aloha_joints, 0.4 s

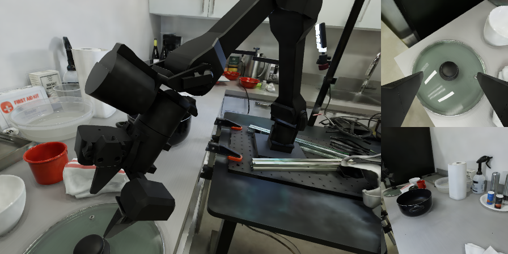R joints 48 118 79 -14 0 0, 341 387 133, 39 45 -80, 75 -66 0, 85. Camera 187 549 380, 17 -87 -46, -97 -23 8
[0.846, 2.063, 1.385, -0.252, -0.005, -0.006, 0.99]

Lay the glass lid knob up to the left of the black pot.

[0.846, 2.013, 1.380, -0.306, -0.003, -0.005, 1.00]
